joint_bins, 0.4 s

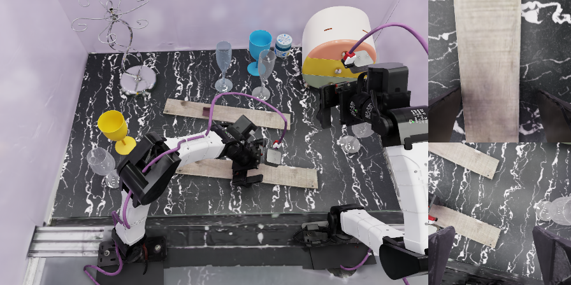R joints 3 58 81 -64 -6 -4, 243 -277 306, 74 12 -66, 16 -99 0, 91. L joints -53 115 75 -26 29 43, 212 -77 20, -18 -58 -80, -97 23 5, 90. Camera -174 47 962, 47 -1 -88, -8 -100 -3

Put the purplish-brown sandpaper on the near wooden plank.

128 128 128 128 128 128 255 135 109 146 100 124 117 254
